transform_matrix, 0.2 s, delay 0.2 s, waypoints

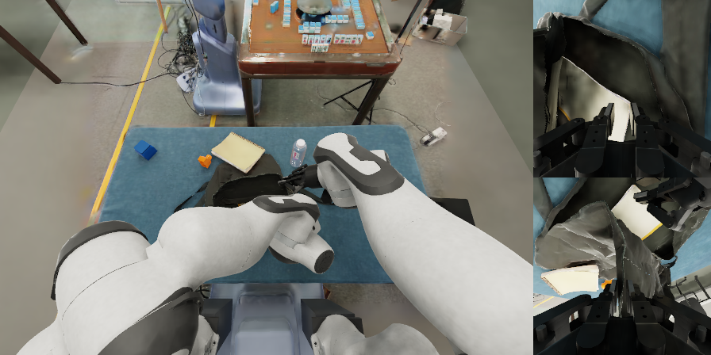R 500 -71 203, 13 73 -67, -85 44 30, 10. L 413 -47 50, 54 34 -77, -65 -41 -64, 19. Camera 225 -18 890, 39 1 -92, 0 -100 -1
right matrix: -0.513 -0.848 0.135 0.500 -0.529 0.436 0.728 -0.071 -0.676 0.302 -0.672 0.203; gripper: 0.010
left matrix: 0.537 -0.650 0.538 0.413 -0.843 -0.412 0.345 -0.047 -0.002 -0.639 -0.769 0.050; gripper: 0.019

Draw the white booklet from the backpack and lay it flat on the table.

right matrix: -0.514 -0.847 0.132 0.499 -0.530 0.435 0.728 -0.071 -0.675 0.304 -0.673 0.203; gripper: 0.000
left matrix: 0.560 -0.638 0.529 0.416 -0.829 -0.424 0.365 -0.052 -0.009 -0.643 -0.766 0.046
